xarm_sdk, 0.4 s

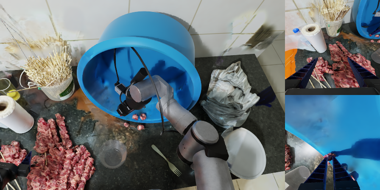R 504 -76 58, 11 32 -94, 53 -82 -22, 17. L 343 331 196, 80 -19 -58, -25 -97 -2, 103. Camera 152 -9 959, 43 -17 -89, -15 -98 12
right.set_servo_cartesian([503.6, -75.6, 58.1, -166.8, -15.3, 29.3])
right.set_gripper_position(139)
left.set_servo_cartesian([343.0, 330.6, 195.9, -177.6, -54.8, -16.3])
left.set_gripper_position(850)

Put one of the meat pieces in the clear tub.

right.set_servo_cartesian([500.6, -75.2, 69.8, -166.8, -15.3, 29.3])
right.set_gripper_position(86)
